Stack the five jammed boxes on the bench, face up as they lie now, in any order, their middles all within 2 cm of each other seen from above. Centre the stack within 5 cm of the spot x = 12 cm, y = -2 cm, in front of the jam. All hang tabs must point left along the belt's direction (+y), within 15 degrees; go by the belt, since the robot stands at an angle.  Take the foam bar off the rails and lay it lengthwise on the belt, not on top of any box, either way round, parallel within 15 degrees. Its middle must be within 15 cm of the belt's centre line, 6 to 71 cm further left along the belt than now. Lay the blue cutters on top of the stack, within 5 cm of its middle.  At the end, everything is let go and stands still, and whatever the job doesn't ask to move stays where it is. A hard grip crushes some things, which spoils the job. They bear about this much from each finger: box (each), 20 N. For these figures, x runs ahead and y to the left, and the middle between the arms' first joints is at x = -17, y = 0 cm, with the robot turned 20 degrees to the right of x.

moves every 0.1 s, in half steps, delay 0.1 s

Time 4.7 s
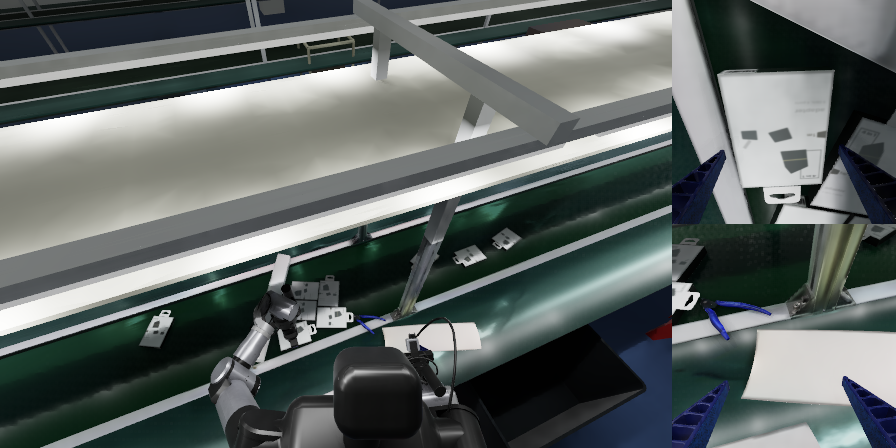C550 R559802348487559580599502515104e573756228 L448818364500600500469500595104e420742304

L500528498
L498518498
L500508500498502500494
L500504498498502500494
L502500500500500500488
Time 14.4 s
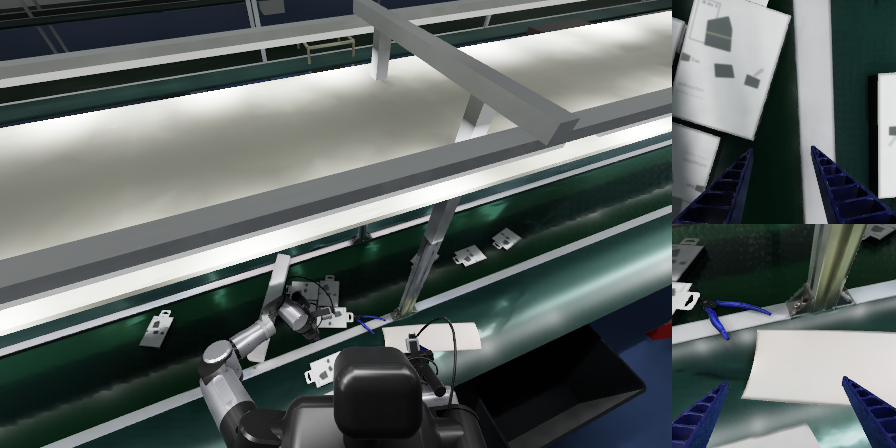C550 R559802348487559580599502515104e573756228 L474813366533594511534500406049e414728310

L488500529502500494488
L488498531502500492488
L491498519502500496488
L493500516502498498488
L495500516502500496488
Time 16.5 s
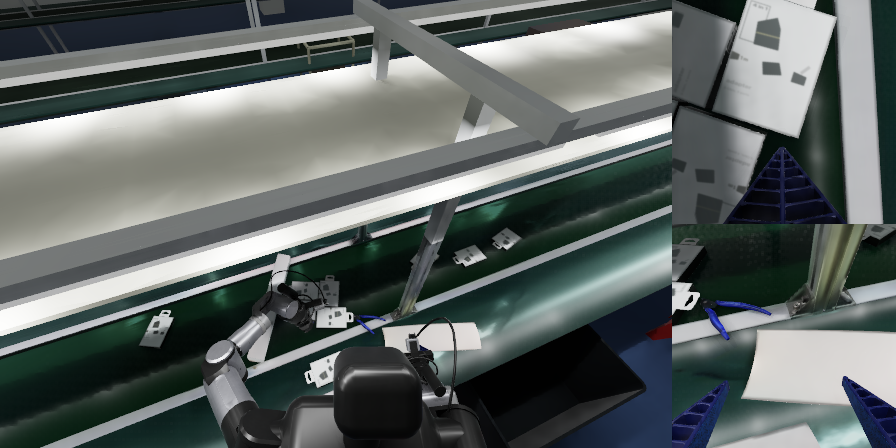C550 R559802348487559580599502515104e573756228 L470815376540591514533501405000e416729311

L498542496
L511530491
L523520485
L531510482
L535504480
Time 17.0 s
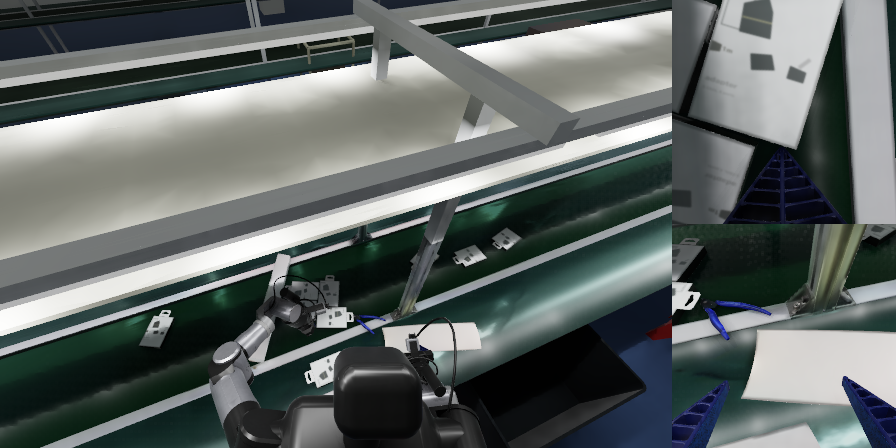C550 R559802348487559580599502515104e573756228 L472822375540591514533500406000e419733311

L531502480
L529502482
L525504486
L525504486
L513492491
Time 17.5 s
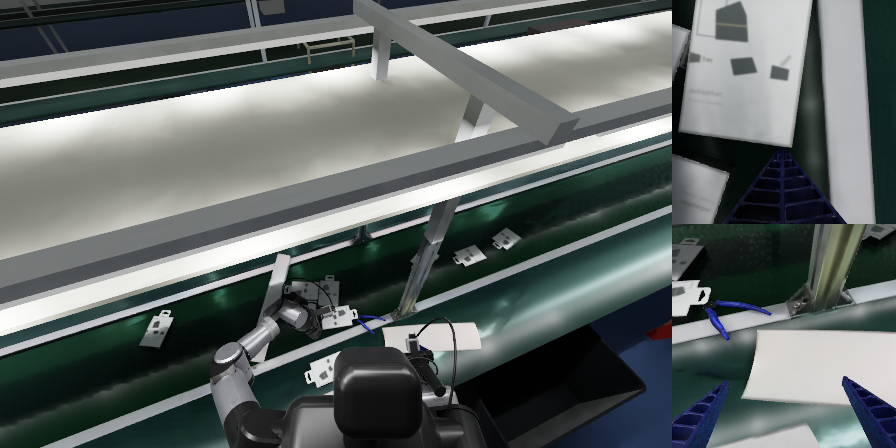C550 R559802348487559580599502515104e573756228 L479822371540591514533500405000e420733311

L500482496
L496466506500502502540
L501454510498504506540
L513464523497510510540
L514482529497512512540
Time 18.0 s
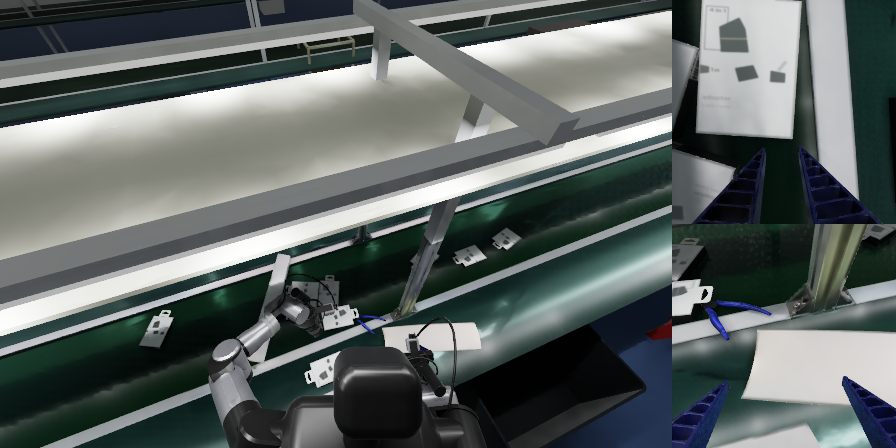C550 R559802348487559580599502515104e573756228 L480814373536592511528500404044e421730313

L512496525497510512540
L503498516498504508540
L503500512498502506528
L505502512498504506514
L509500513498506506500
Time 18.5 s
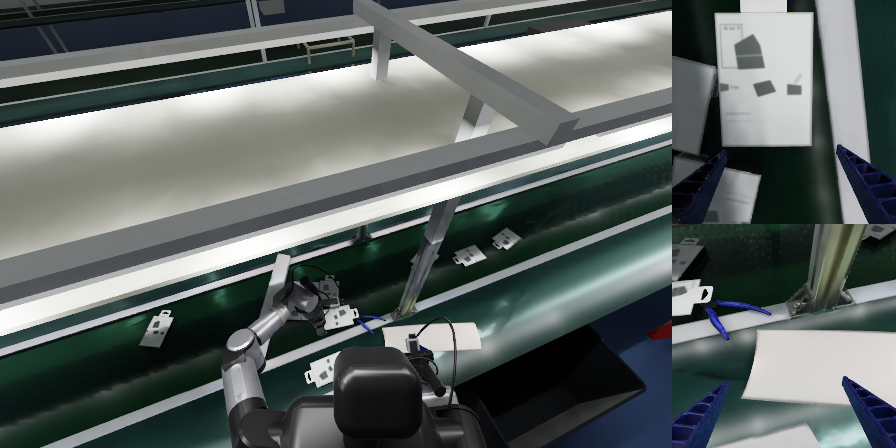C550 R559802348487559580599502515104e573756228 L482814378530595507522500403103e430727319

L503500508
L503500508500502504500
L503502508498502506500
L505500508498504506500
L503500508
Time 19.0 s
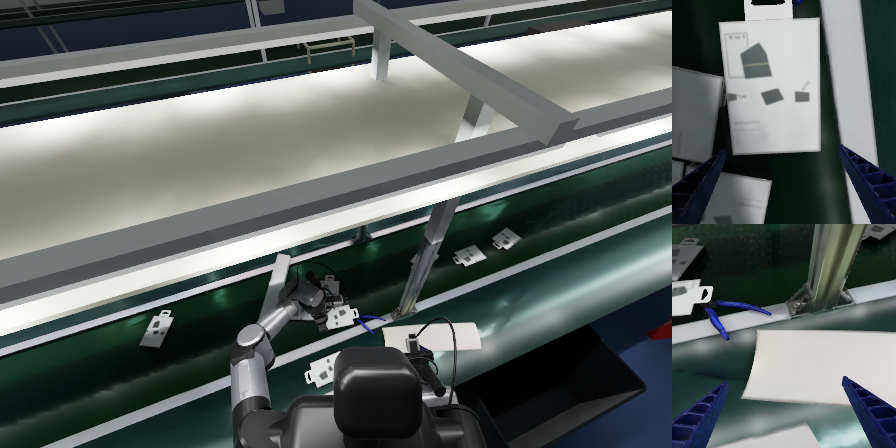C550 R559802348487559580599502515104e573756228 L483813380527596506519500402103e436726322

L502502504
hold
hold
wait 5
L498520500
L498538502500498502500
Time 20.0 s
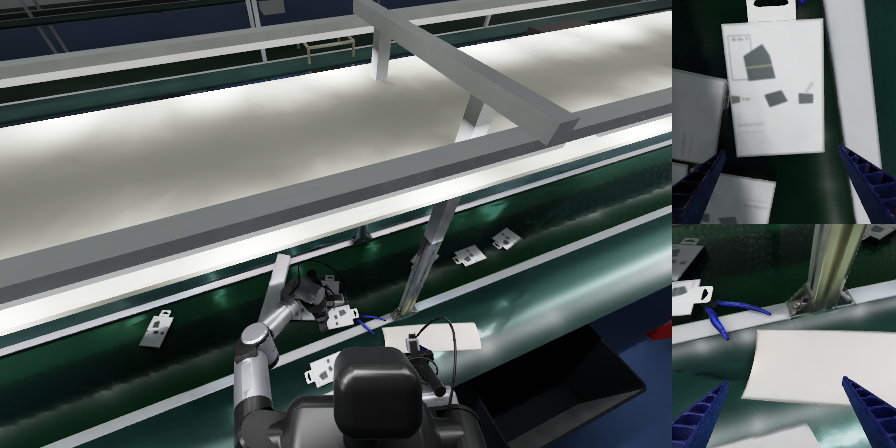C550 R559802348487559580599502515104e573756228 L483814381526596505519500402103e440726322

L496544500
L496540500
L496528500
L498518498
L498508500500500500494
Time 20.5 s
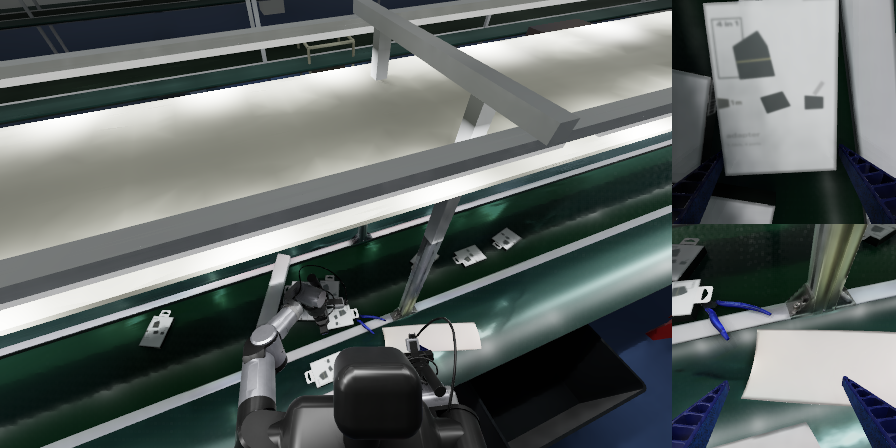C550 R559802348487559580599502515104e573756228 L483822381525597505520500402103e445729322

L498504500500500500494
L500500500500498500488
L500500500500500500488
L500500500500500500488
L498500500500500500494
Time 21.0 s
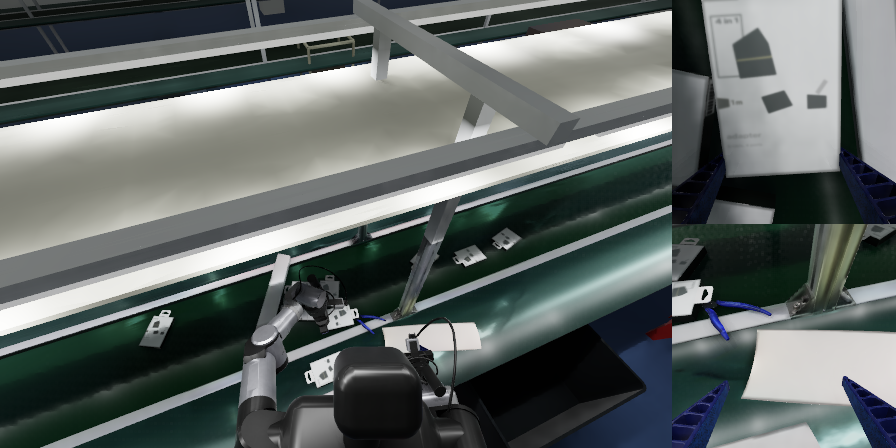C550 R559802348487559580599502515104e573756228 L483823381525597505520500402095e445729322

L500500500500500500494
L500490500500500500494
L500478500500500500504
L498460502
L500446502
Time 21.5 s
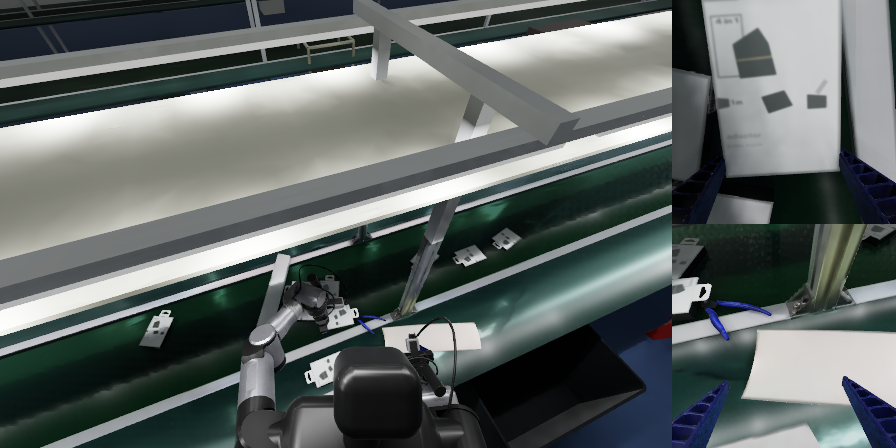C550 R559802348487559580599502515104e573756228 L483819380525597504520499402095e443728322

L502464504
L504486504
hold
hold
L502498492500484500500
L505498486500468500500
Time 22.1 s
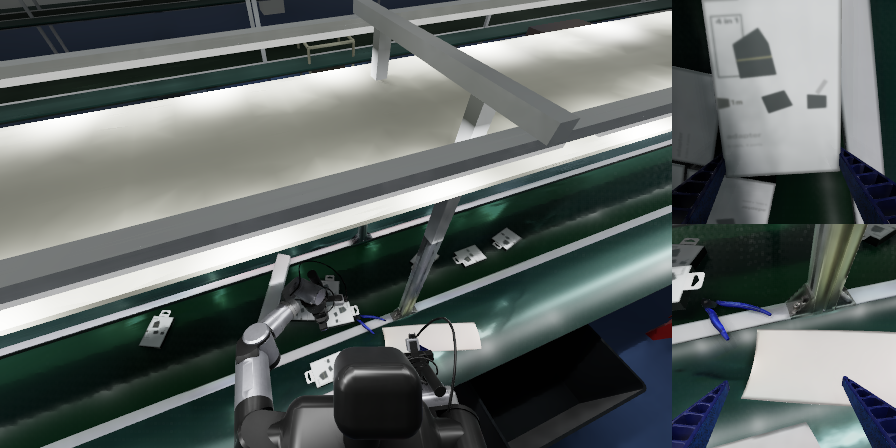C550 R559802348487559580599502515104e573756228 L483814381525597506523500403095e439726322

L507500480502464500500
L509498479502464500500
L509498479500466498500
L509498481500464498500
L507498480500464500500
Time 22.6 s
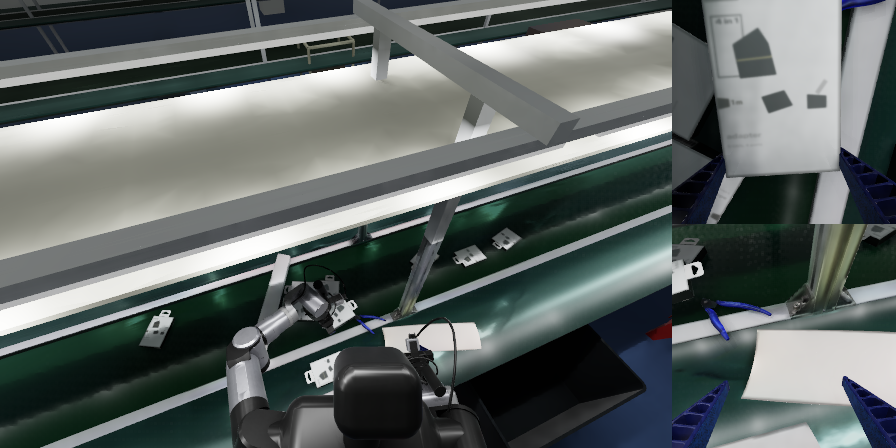C550 R559802348487559580599502515104e573756228 L485814377522597514555500416095e432728320

L507498478500466500500
L505498478500464500500
L505498478500464500500
L507498478500464500500
L507498478500464500500e503522488
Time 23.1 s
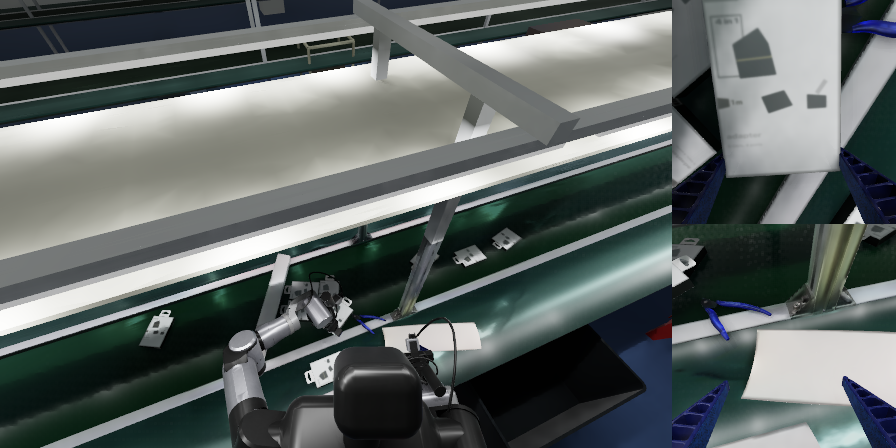C550 R559802348487559580599502515104e573756228 L486813371515597521583500444095e429730317

L507498478500464500500e505524488
L513498477500462498500
L511496481500464500500
L511496479500464500500
L509496481500464498500
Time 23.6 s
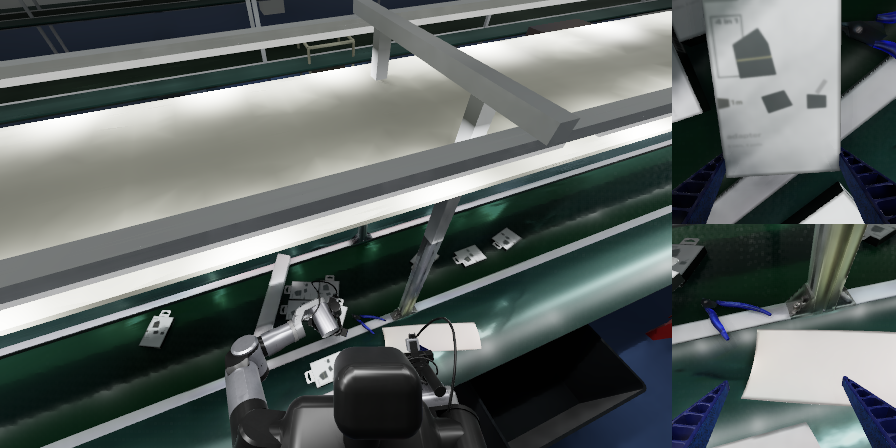C550 R559802348487559580599502515104e573756228 L487813366505597525597501476095e431735315

L509498479500464498500
L509498479500462500500
L511498479500464500500
L511496481500464498500
L509496479500462498500
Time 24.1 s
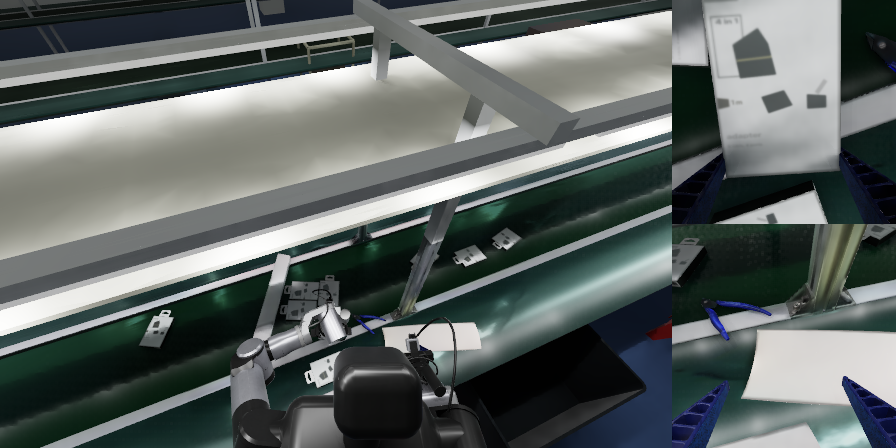C550 R559802348487559580599502515104e573756228 L489812361497597526599500511095e435738314

L509498479500464500500
L509498479500464500500
L509498481500462500500
L507498480500462500500
L507498478500462498500
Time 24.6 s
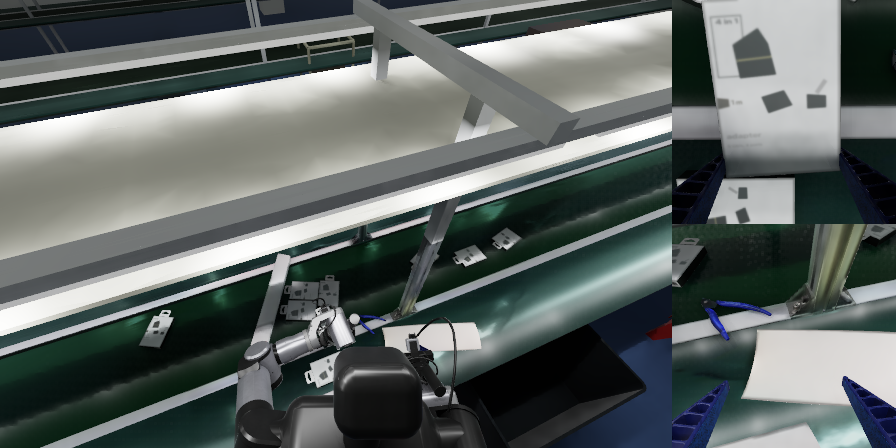C550 R559802348487559580599502515104e573756228 L491812356489596524591500542095e440741313

L507498478500462498500
L509498479498464500500e515494509
L509498481498464500500e515486513
L503496484502464502500
L505498480500462500500
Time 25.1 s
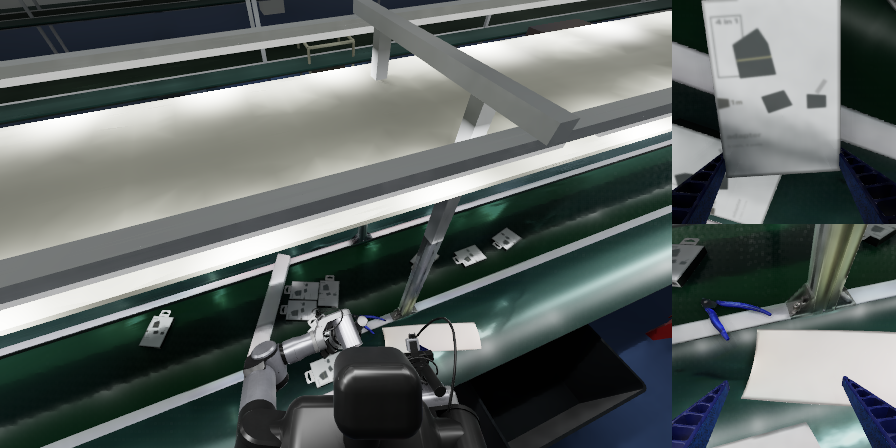C550 R559802348487559580599502515104e573756228 L492811350481597518568500573095e445741314

L509498479500462500500
L507498480500462500500e513488511
L507500478500462500500e509482515
L501498486502464502500
L505500480500464500500
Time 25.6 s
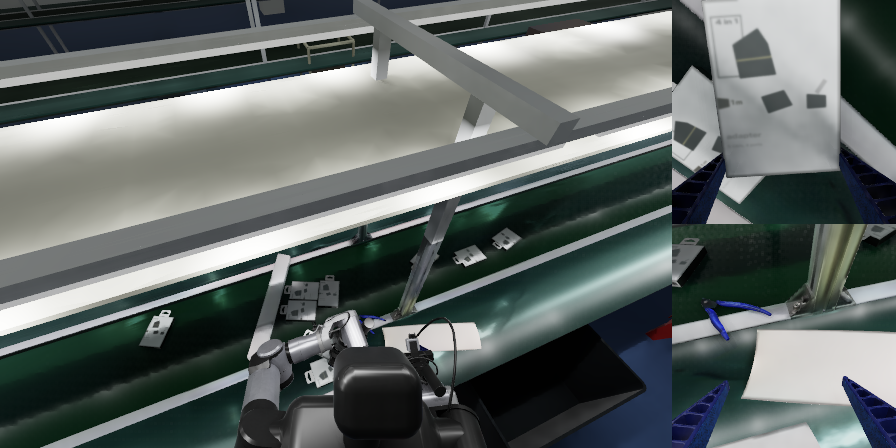C550 R559802348487559580599502515104e573756228 L494811345477597511541500591095e448741314

L509500479498462500500
L507502478498460500500e509490509
L507502478500462500500e505486512
L503500486502464502500
L505502480500462500500
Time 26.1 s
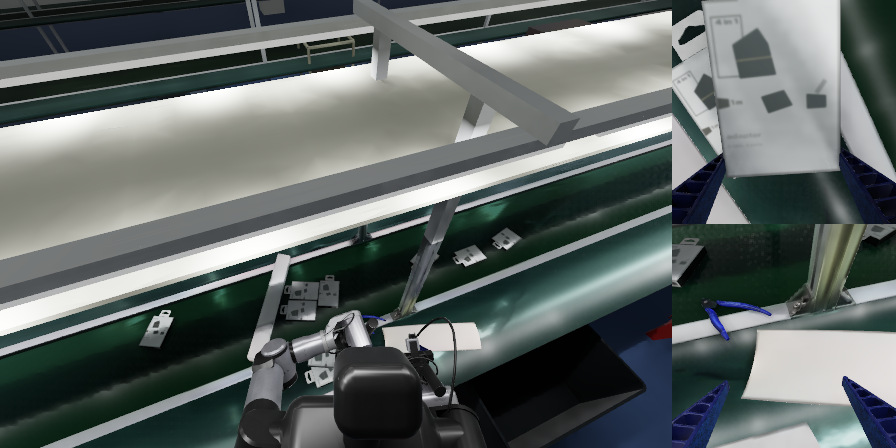C550 R559802348487559580599502515104e573756228 L496811340474597502507500600095e451741315

L509504479500462500500
L507506478500462500500e502492506
L507510482500464500500e497486510
L498512496502468502500
L500510496500478500500
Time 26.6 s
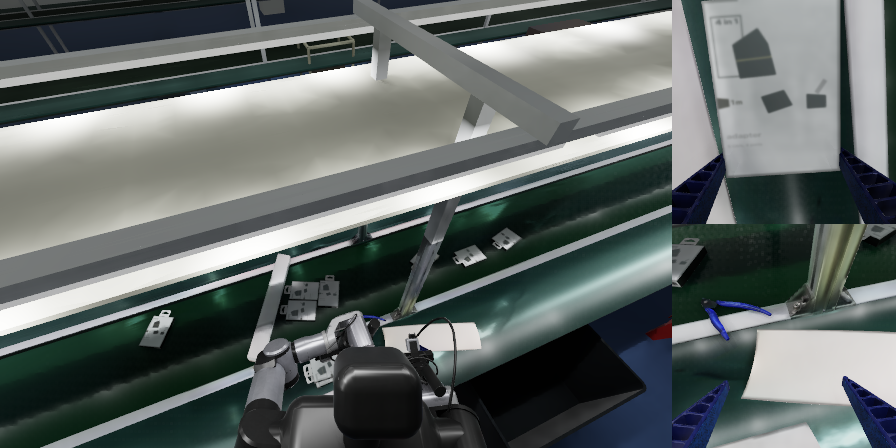C550 R559802348487559580599502515104e573756228 L497812335475597493473500596095e453740315

L502510496498492498500
L502512498e495480516
L500512500e495474520
L494510508
L498508502
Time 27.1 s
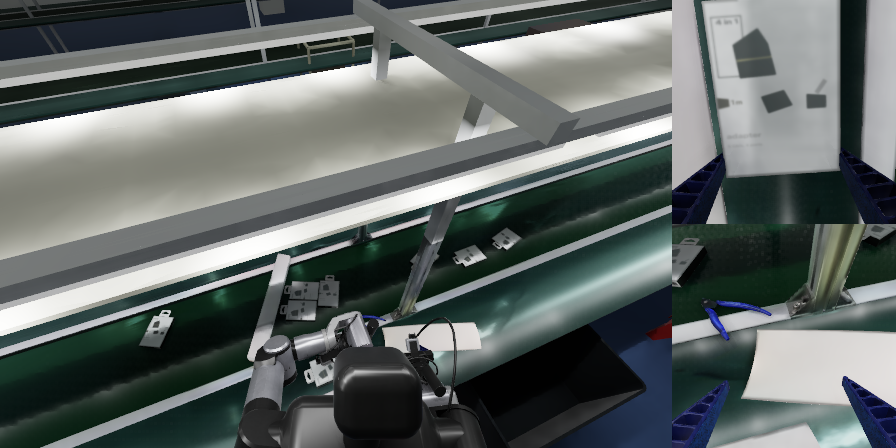C550 R559802348487559580599502515104e573756228 L498815334477597491467501594095e452738317

L498506500
L500504500500500500514e499480514
L500502500500500502509e499480514
L496498508502500502506
hold
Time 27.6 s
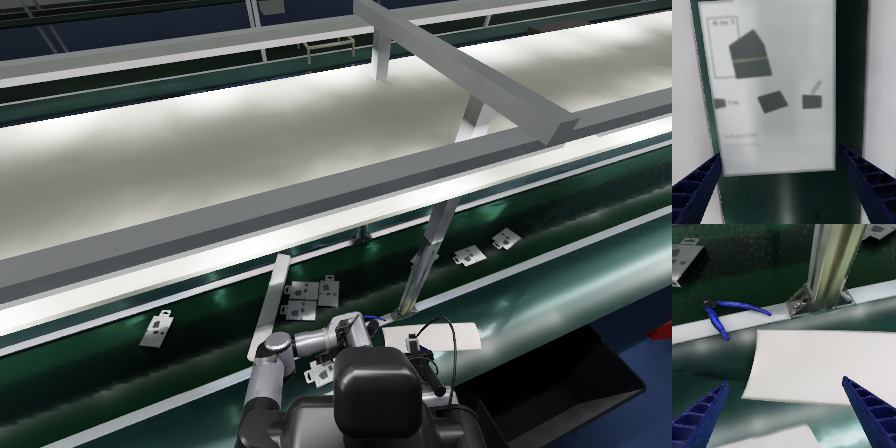C550 R559802348487559580599502515104e573756228 L498816335476597491467501594103e452736318

hold
hold
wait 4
L500478500
L500456500
L480458525502516502494
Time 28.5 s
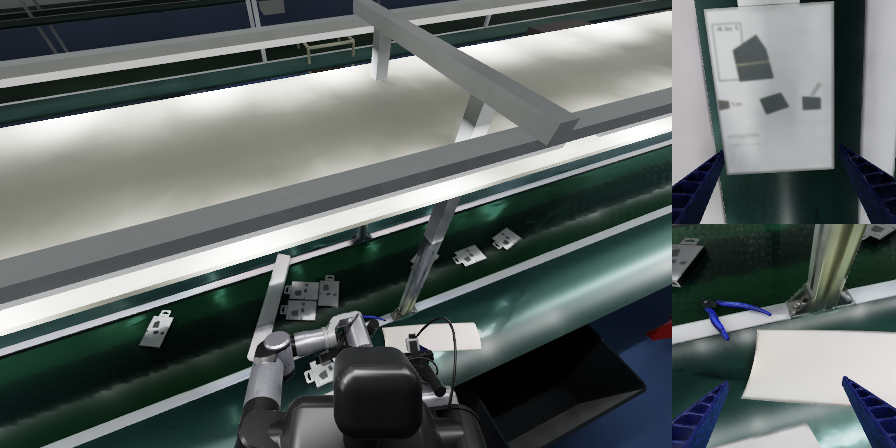C550 R559802348487559580599502515104e573756228 L497814334476597491466501594103e451734319

L461474544500530502494e478450527
L449486553500532504488e474448526
L448492559502532506488
L464498538500520504488
L464500538502520504488
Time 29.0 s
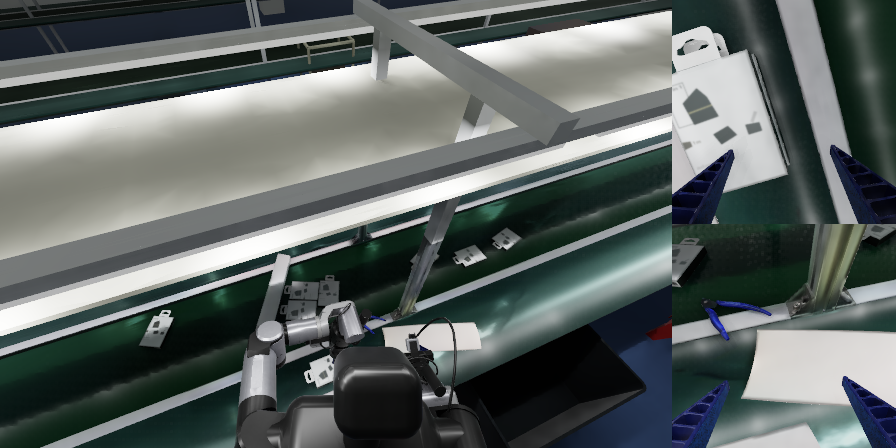C550 R559802348487559580599502515104e573756228 L488808345472596497491501600087e446726324

L457502547502528504488
L464500538500520504488e485474509
L464500538500520502488e485474509
L455502549502530504488
L459502540502520504488
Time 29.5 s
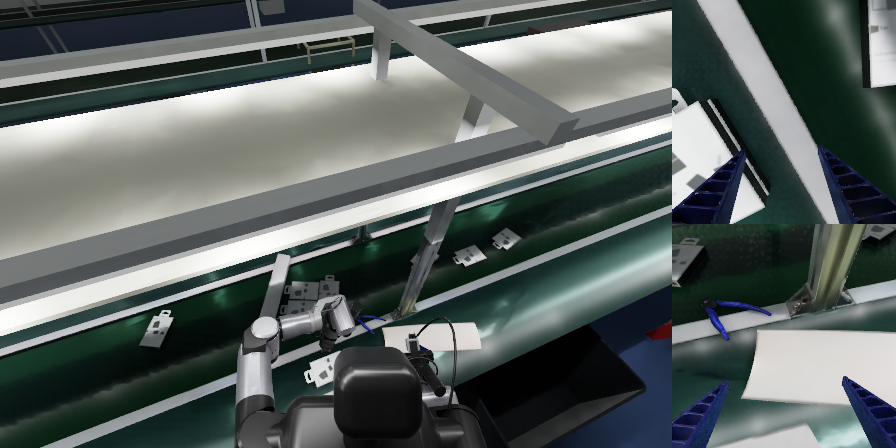C550 R559802348487559580599502515104e573756228 L479809355470595504514501599065e442721325

L464502538502520502488
L457502549502528504488
L461502540502520504488
L466502538502522502488
L455504547502530504488
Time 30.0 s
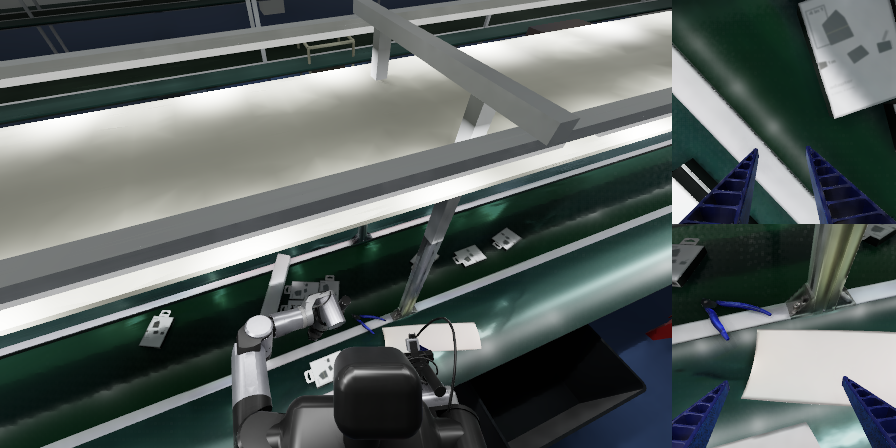C550 R559802348487559580599502515104e573756228 L469809365469594511535500594043e438719325

L460502538502520504488
L464502538502520502488
L457504547502528502488
L460502538502518504488
L462504536502520504488
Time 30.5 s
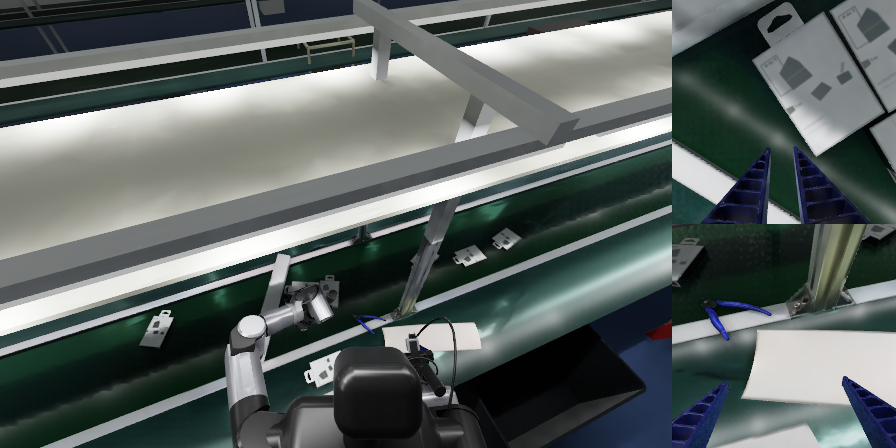C550 R559802348487559580599502515104e573756228 L458810377470593520556500583018e433717324

L457504547502530502490
L458504537502520502492e483508491
L462504536502520502494e485512491
L459506544502528502500
L460502538504518502500
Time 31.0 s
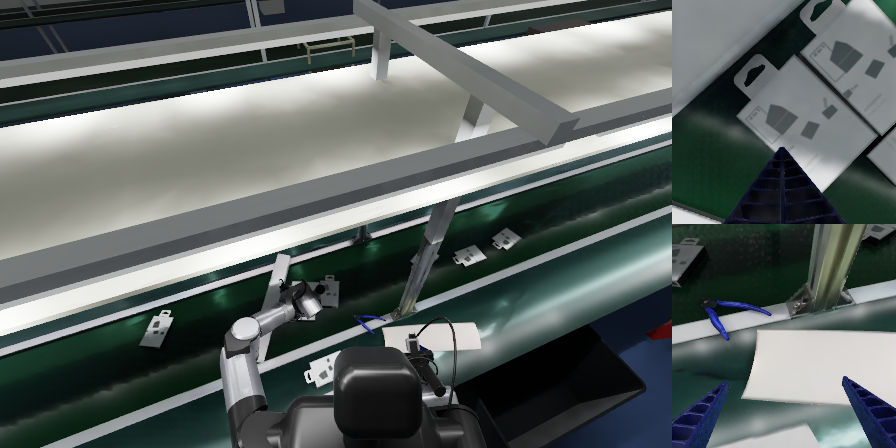C550 R559802348487559580599502515104e573756228 L449811388475592529576500565000e429718323

L462504536502518502500
L461506540502526502500
L458504535502518502500
L466504528502516502500
L474504526502516500500
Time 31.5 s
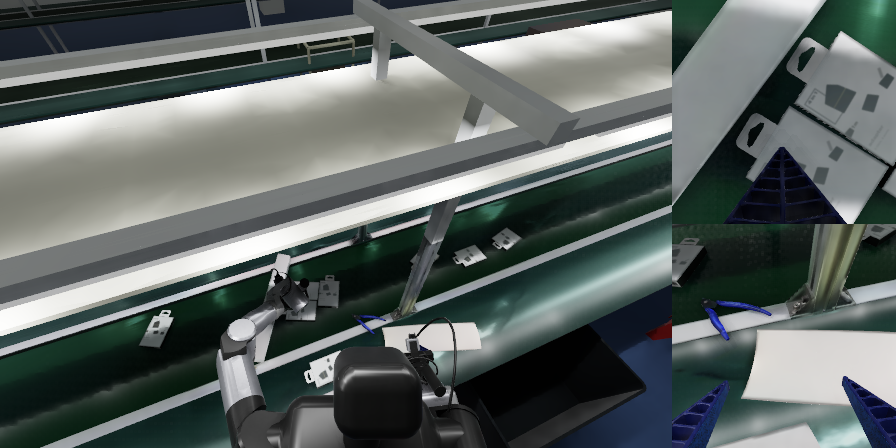C550 R559802348487559580599502515104e573756228 L440811398480591535587500550000e427718322

L477504521502512500500
L481502513
L487502511500506500500
L489502511500508500500
L489502509500506500500
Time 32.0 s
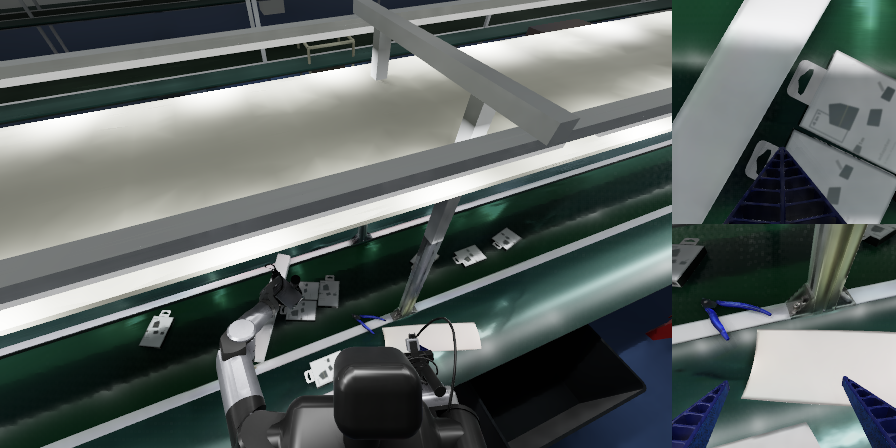C550 R559802348487559580599502515104e573756228 L436811401482591538590500543000e427718322

L494504506
L496502506500502500500
L496504508500504500500
L494504508500506500500
L494502508500504500500
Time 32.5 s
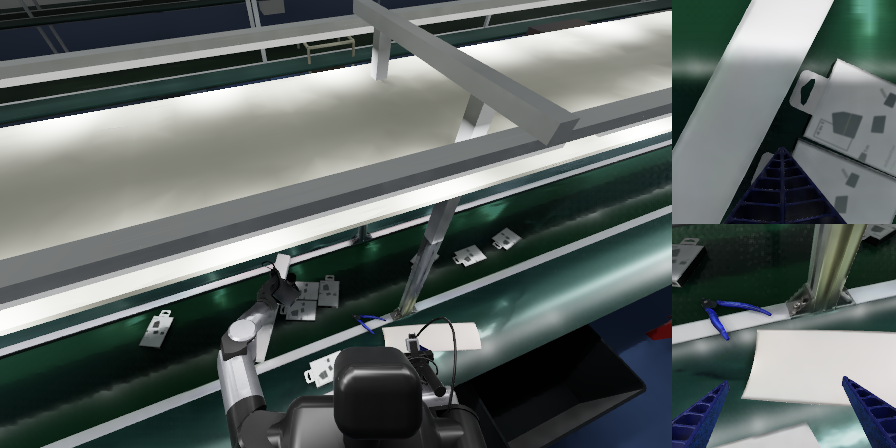C550 R559802348487559580599502515104e573756228 L434812404484591539592500539000e427719322

L498502504
hold
L504502498
hold
hold
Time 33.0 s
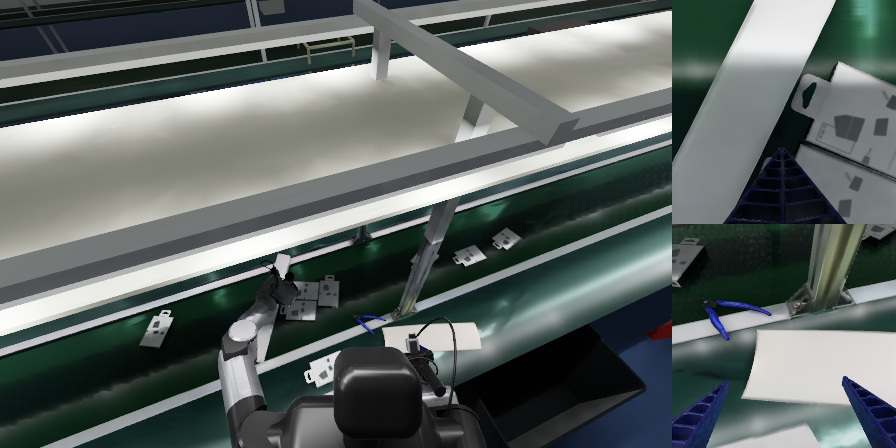C550 R559802348487559580599502515104e573756228 L434812404484591539593500537000e428719322

hold
hold
L504512498
L506522496502502500500
L506532494
L502536494
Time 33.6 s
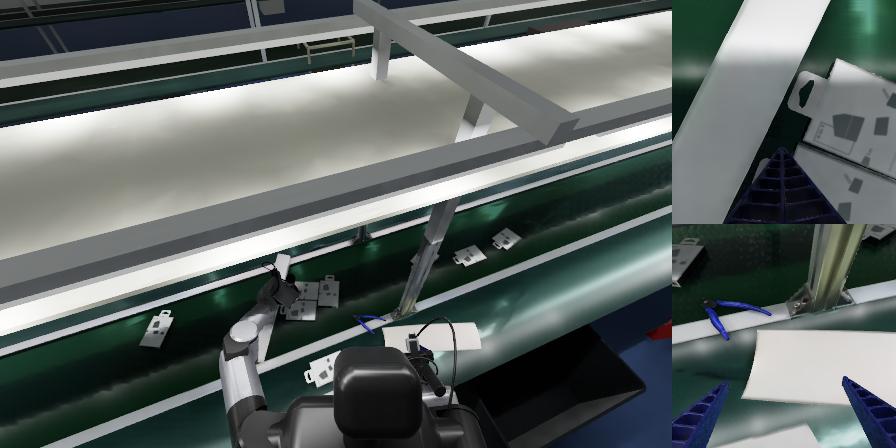C550 R559802348487559580599502515104e573756228 L434814404485590540593499537000e429721322

L500530498
L496522500
L497514484
L498510466
L501506452
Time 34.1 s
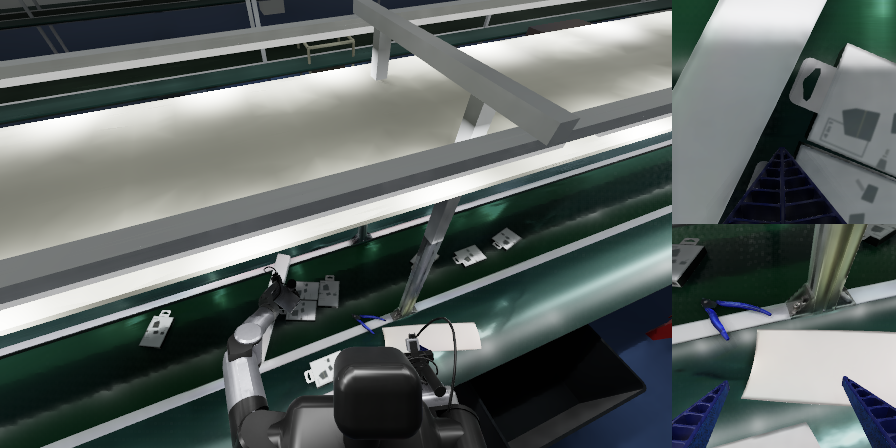C550 R559802348487559580599502515104e573756228 L434820401484590540593499538000e428723320

L507504446
L514504441
L516506437
L519506445
L519506453
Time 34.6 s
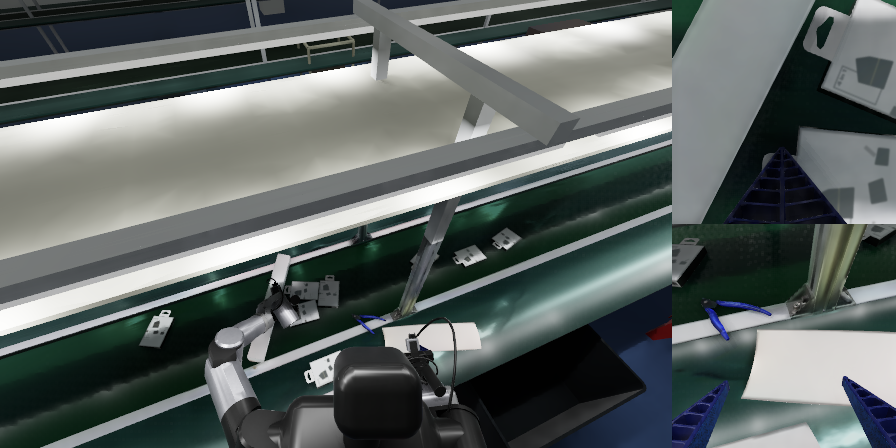C550 R559802348487559580599502515104e573756228 L436820389484590541593500537000e417720316

L518504463e485510485
L516508463e487512487
L509500477
L503490488
L502482496494514500500
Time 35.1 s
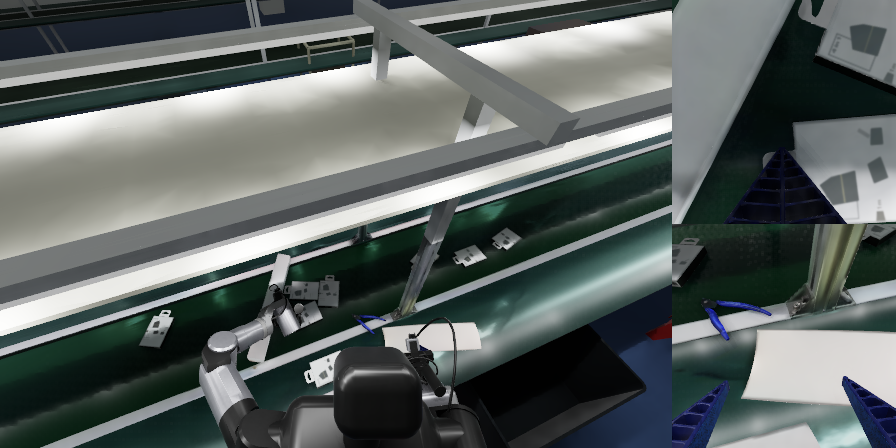C550 R559802348487559580599502515104e573756228 L439819383485590540593500537000e413720314

L504474500496526500500
L508476504496532498500
L514486501494536498500
L514490505496536500500
L514492503496536502500
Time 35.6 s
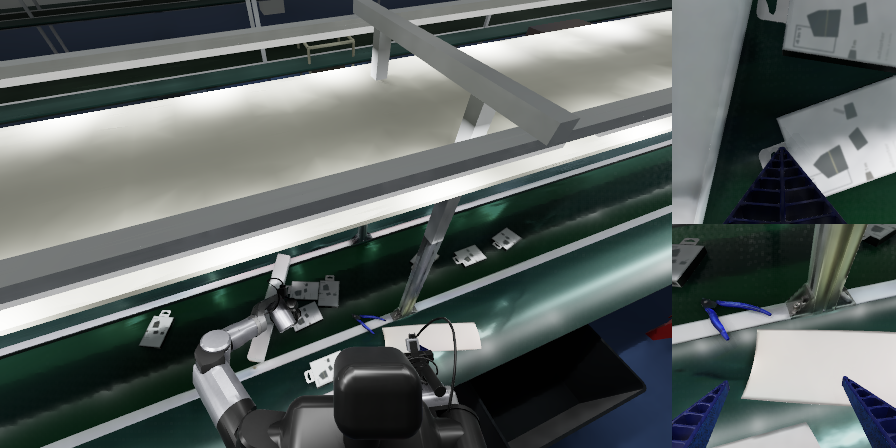C550 R559802348487559580599502515104e573756228 L442815384498592538600500507000e411716313

L516494503496536502500
L516496505496536500500e502504500
L514498505494536500500e504508500
L518500503494534500500
L518500503496536502500
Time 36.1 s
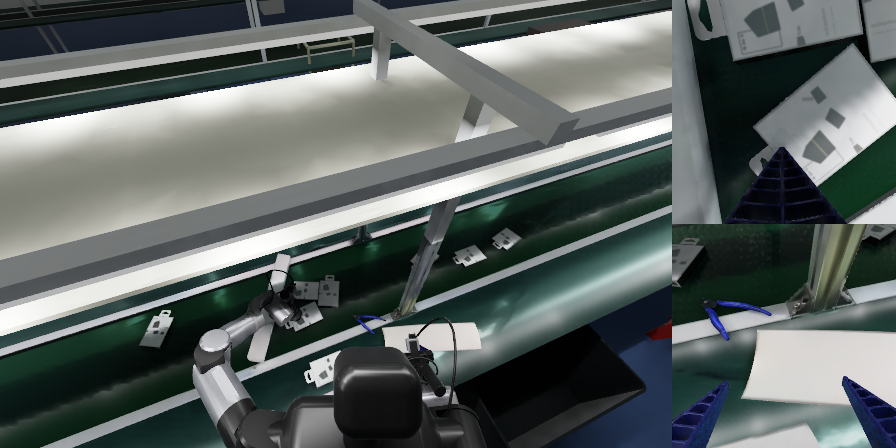C550 R559802348487559580599502515104e573756228 L447814384509594532596500473000e412716314

L520498503496536502500
L520498503496536502500
L520498503496536504500
L518498503496536504500
L520496505496536502500
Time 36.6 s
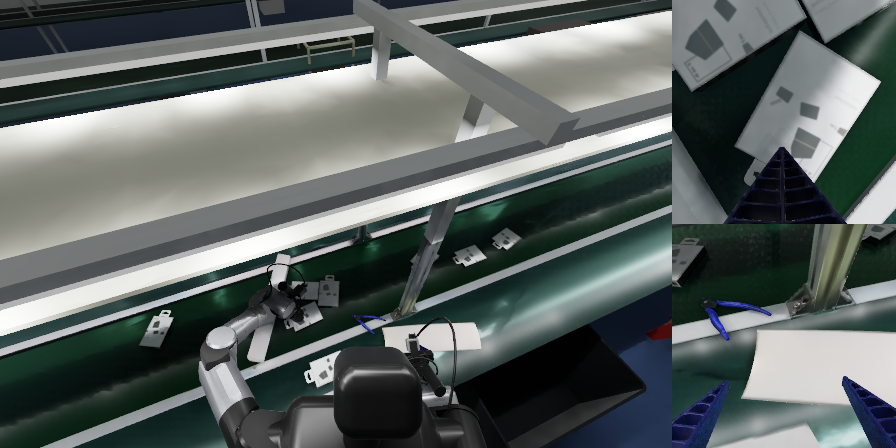C550 R559802348487559580599502515104e573756228 L452814384517596524581500441000e416717317

L518498505496534504540
L520498505496536504540
L512498503498520502540
L508498504498516502540
L510500501498524504540
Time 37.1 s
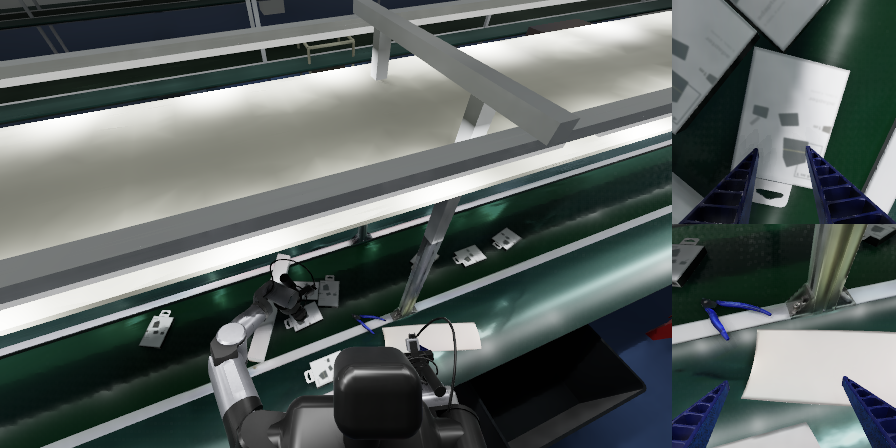C550 R559802348487559580599502515104e573756228 L455814384520597516564500423052e421718319

L514498503498522502540
L512498503498522502528
L512498503500522504513
L514498501500522504500
L508498500498516502500
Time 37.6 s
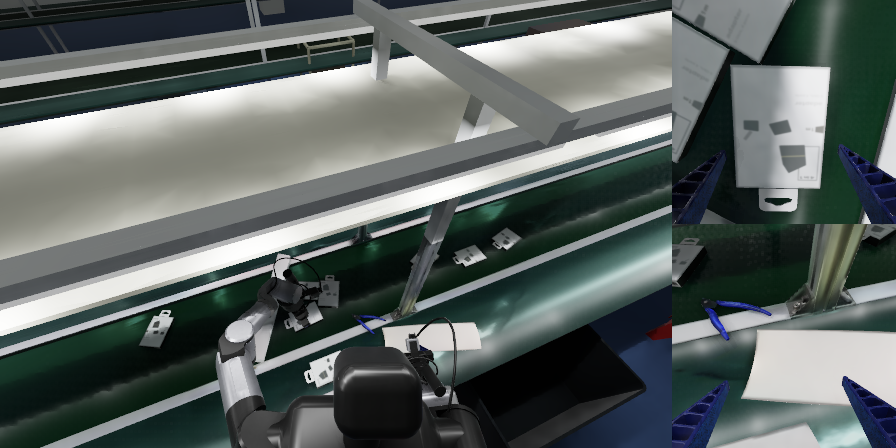C550 R559802348487559580599502515104e573756228 L459814385520598510545501411103e427719322

hold
hold
hold
hold
L500512502502500496500
L496526506505500490500
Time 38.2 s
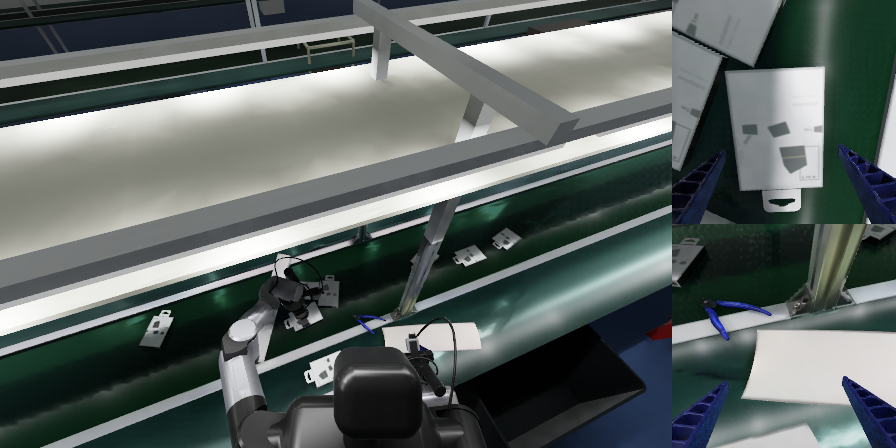C550 R559802348487559580599502515104e573756228 L460814385521597510542500409103e429720322

L492538501502498494500
L494538500
L502528500
L496522500
L498514500
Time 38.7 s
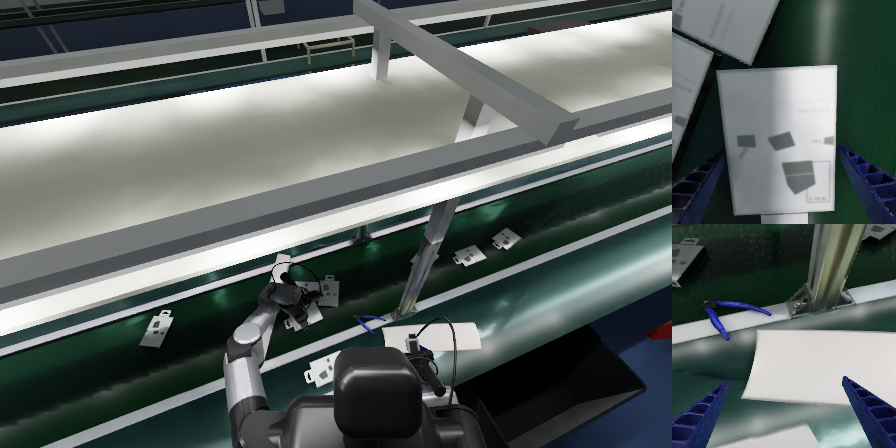C550 R559802348487559580599502515104e573756228 L459821386523597511543500410103e431724321

L498510500
L500506500500500500494
L498502500500500500494
L498502500500500500488
L498502500500500500488
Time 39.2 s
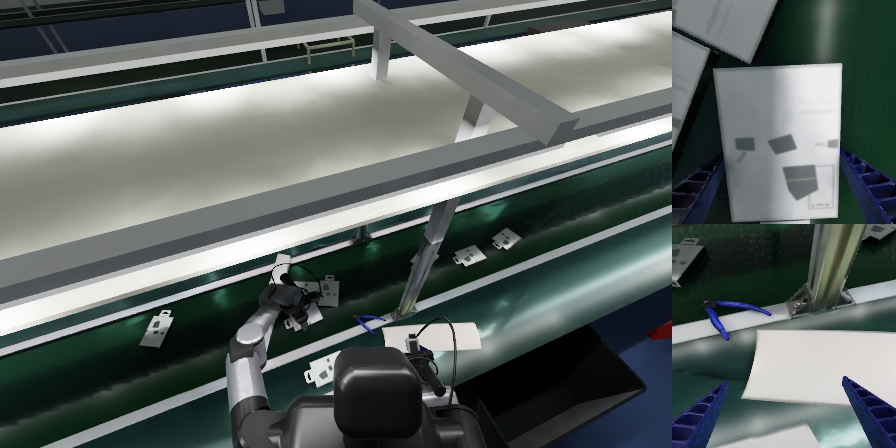C550 R559802348487559580599502515104e573756228 L459823386523597511543500410096e433725321

L500502500500500500488
L500502498500500500494
L500502498500500500494
L500490500500500500494
L500478500500500500504
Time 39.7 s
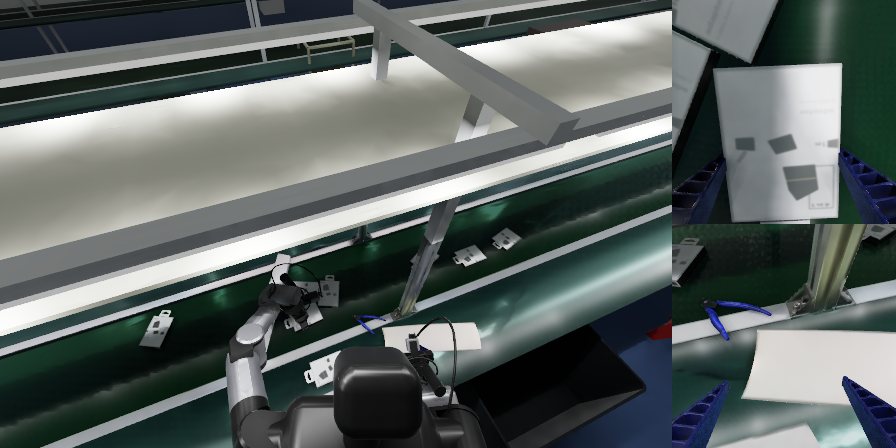C550 R559802348487559580599502515104e573756228 L459823385523597511543500410094e432724321

L498458502
L498446502
L500464502
L500486502
hold
